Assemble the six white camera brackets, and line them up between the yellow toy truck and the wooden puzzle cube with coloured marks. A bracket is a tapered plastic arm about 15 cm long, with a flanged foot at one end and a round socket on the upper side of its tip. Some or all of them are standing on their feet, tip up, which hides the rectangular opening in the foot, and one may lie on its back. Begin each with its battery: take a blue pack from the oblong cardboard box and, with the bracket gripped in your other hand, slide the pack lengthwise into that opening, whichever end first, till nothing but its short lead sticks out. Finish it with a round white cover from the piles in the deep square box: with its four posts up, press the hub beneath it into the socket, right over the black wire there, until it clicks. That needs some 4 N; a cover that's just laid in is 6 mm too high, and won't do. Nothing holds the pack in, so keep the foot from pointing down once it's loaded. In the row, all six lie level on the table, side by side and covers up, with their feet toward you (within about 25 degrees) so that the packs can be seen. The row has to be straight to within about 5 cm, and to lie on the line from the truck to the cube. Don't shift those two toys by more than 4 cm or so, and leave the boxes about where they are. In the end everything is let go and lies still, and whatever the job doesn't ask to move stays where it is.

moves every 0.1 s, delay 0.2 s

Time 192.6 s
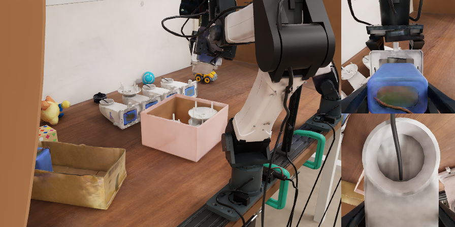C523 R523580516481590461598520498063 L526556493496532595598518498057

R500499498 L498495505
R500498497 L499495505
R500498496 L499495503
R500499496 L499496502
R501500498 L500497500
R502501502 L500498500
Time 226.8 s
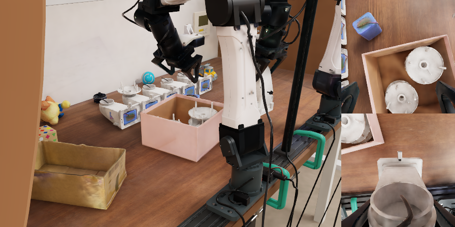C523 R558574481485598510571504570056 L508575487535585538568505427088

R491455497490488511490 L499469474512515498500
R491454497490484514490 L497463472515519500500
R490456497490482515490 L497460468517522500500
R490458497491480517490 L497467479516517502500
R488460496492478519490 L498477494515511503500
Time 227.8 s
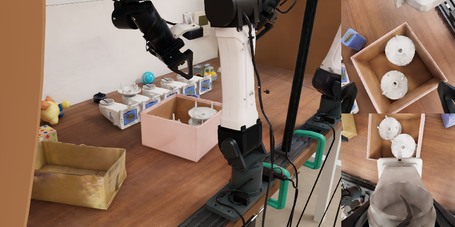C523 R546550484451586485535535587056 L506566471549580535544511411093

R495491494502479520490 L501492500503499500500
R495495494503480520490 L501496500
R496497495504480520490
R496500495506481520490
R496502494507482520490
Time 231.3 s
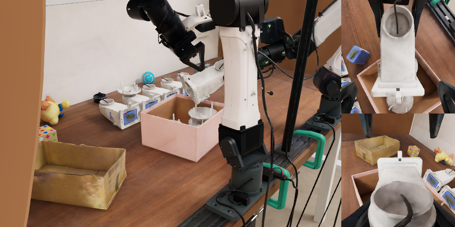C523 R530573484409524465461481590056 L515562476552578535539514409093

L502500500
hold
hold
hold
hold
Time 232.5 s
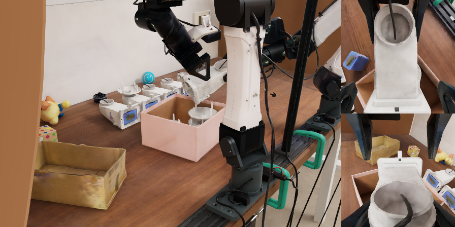C523 R530573484409524465461481590056 L520570479552576538538518409093

L511513505498498498500
L506508502498498498500
L504506503
L503506504
L504507504
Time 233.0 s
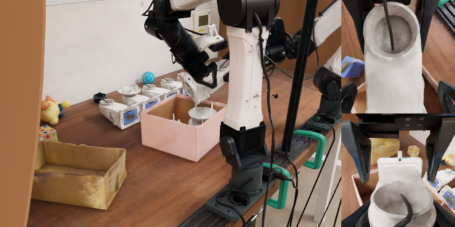C523 R530573484409524465461481590056 L524575481553576538539518410093

L504507504
L503506504
L503507503499500499492
L503508502498500499492
L502507501498500499486
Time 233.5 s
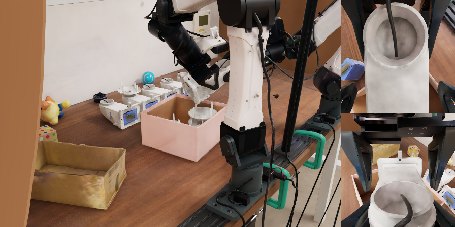C523 R530573484409524465461481590056 L525577483553575539539519410089

L501505501498500499490
L500505501499499499495
L500504501
L500504500
L500503500
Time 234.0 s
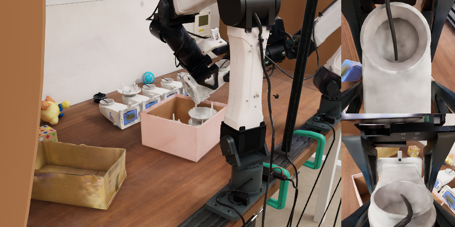C523 R530573484409524465461481590056 L526578484553575539540519410076

L500502500
L500502500
L500502500
L500502500
L500502500
L500502500
L500502500
L500502500
L500502500
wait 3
L499500500500500501460
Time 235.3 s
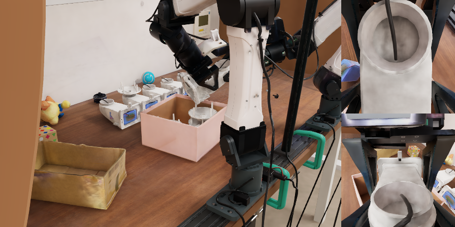C523 R530573484409524465461481590056 L526578484553575538540518410076

L499500500500500501460
L500500500499500500460
L500500500499500500460
L500500500499500500460
hold
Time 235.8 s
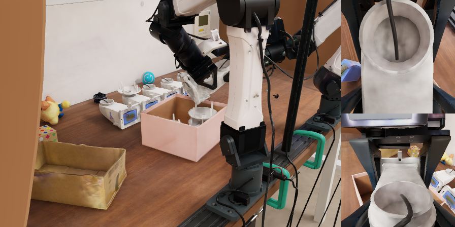C523 R530573484409524465461482590056 L526579484553575539540518410063

hold
R499499500500500500527
R499499500500500500527
R499499500500500500521
L498497501
L498497501
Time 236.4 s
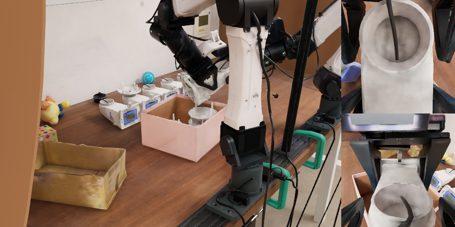C523 R530574484409525465461482590081 L526579484554575538540516410063

L498497501
R513496506 L498497501
R527493511 L498497501
R523493509 L499498501
R526498508501498499500 L491487495500499500490
R532505511500498495500 L484477490499497499490
R530502510501498497500 L482477493501497499490
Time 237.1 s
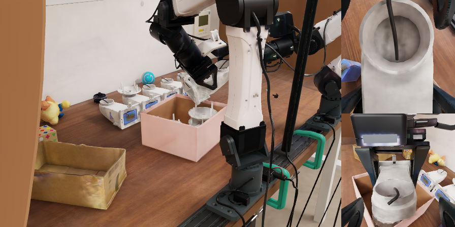C523 R537570489408524469464482592081 L526578483554576536540514410063

R509505510501500495500 L482484500499492496490
R490517514500504487500 L487490503495488492490
R478521522499509481493 L488493505492483488490
R471515528500512482493 L489493506490479486490
R469513532501515482494 L490493507489478484490
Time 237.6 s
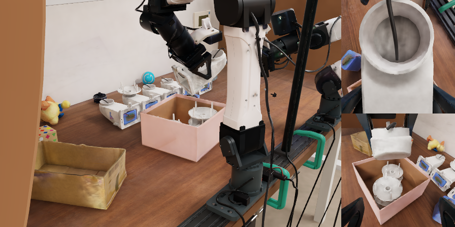C523 R540574495411536473467489594078 L520571482553576538550508414063

R470515533500516481500 L490493507489477483490
R470517534500517480495 L490494507489477483490
R469514533500517482500 L490494507489477483490
R469515533500517482495 L491494507489477483490
R470516533500517481500 L491495507489476483490
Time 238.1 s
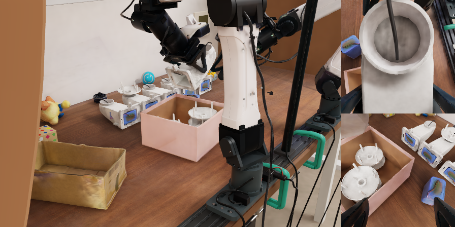C523 R527581508422561488483497599069 L515569484554574541571487430063

R471517533500517481495 L490496506488476482490
R470516533500517481500 L489496506488476482490
R471517532500517481500 L489496507489476482490
R470518532500517481500 L490497507489476483490
R479528524499513483500 L490496507489477483490
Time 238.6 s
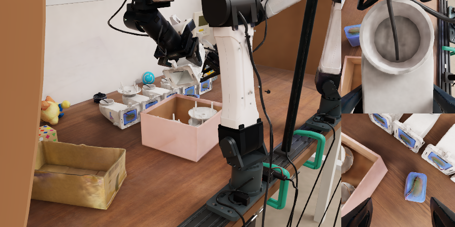C523 R516589520442581502504501600063 L511568487554571545583465456063

R488537516499509485500 L489497507489477483490
R498532508499506489500 L491498506492483486490
R500519504499503493500 L491498505492482486490
R499506503500502497500 L490498506492481486490
R498502502 L488498507490478485490
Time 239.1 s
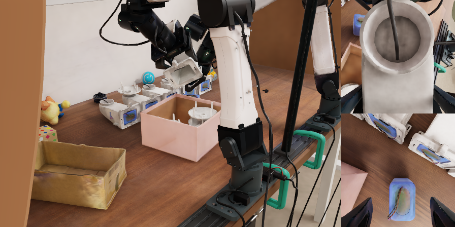C523 R511600526459591506515500599063 L508568488553570548584448482063

R499504501 L487499508490477484490
R499505501 L487500509490477484490
R500505501 L486500508490477483490
R500505500 L486500508489477483490
R500503500 L486500508489476483490
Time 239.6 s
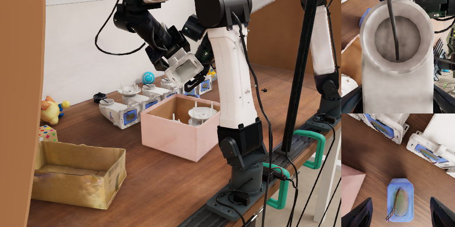C523 R510599527459591507516500599062 L504568490551569551576436512063

L486501508490476484490
L486501508489476484490
L486502507489476483490
L486503507489476483490
L486503507489476483490
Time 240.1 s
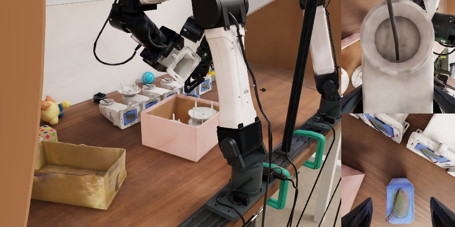C523 R510600527460591507516500599062 L499569492547569554557429541063

L486504506489477483490
L485505507489477484490
L484505507489476484490
L485505506488476484490
L484506505488476484490
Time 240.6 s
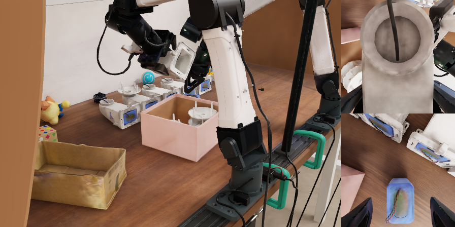C523 R510600527460591507516500599062 L496571494544570557530429564063

L484508505488478486490
L484509504489479487490
L485509503490482489490
L486509503491483490490
L485509503491483491490
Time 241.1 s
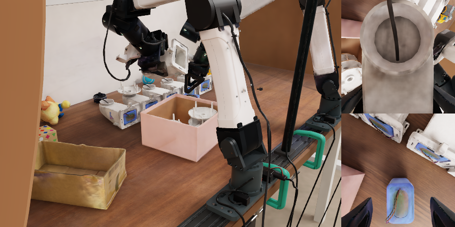C523 R510600527460591507516500599062 L493573495542570557501437577063

L485509503491483491490
L487508501493488494490
L489506500496492497490
L490505500498495499490
L491504499499496500490
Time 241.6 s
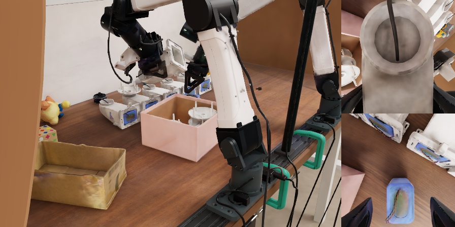C523 R510600527460591507516500599062 L491575496540572557483445582063

L491504499499497500490
L491504499
L493504499
L496503500
hold
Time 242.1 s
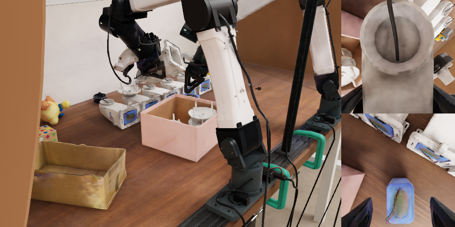C523 R510600527460591507516500599062 L489576495539572557481446582063

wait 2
R501504500
R502509499499500500500
R504514499499500498500
R506520499498500496500
R508525498497500494500
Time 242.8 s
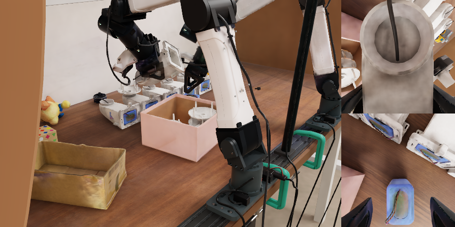C523 R510601527459591507516500599062 L489576495539573557480446582063

R509526498497500494500
R508522498498500495500
R508518498498500496500
R507513498498500497484
R506510499499500498484
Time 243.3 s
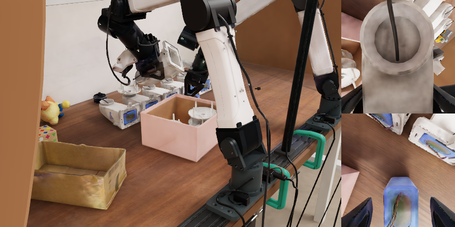C523 R511608527465594505516501599062 L489576495539573557480446582063

R506508499499500499493
R506507499
R506507499
R506507498
R505506499499500499460
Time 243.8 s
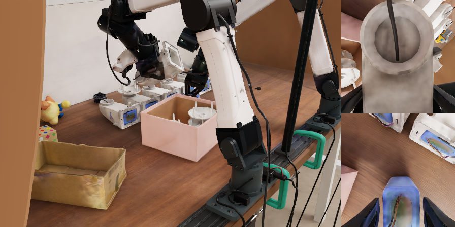C523 R511609526465594505516501599047 L489576495539573557480446582063

R503503500499500499460
R502502500499500499464
R502502500500500499464
R502502500500500499464
R502502500
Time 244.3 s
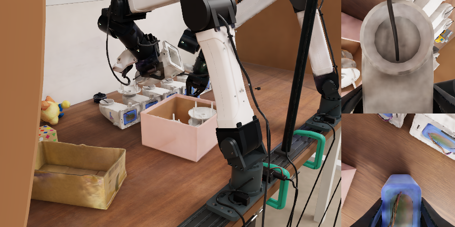C523 R512610526466594505516501599037 L489576495539573557480446582063

R502502500
R501491500500500502490
R500481500501500505490
R499467501502501506490
R496454501502501508490
R498444501501506514490
R498436502501510520490
R505437501500515523490
